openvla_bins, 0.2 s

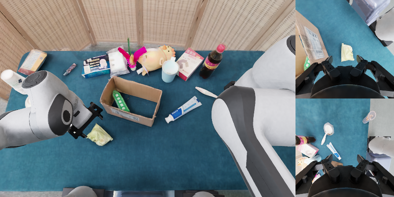R 248 49 574, 0 38 92, -5 92 -38, 85. L -225 115 738, 21 51 84, -62 73 -29, 85. Camera 858, 1 -36 -93

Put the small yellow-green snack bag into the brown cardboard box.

128 128 128 128 128 128 255 124 130 134 127 132 131 255
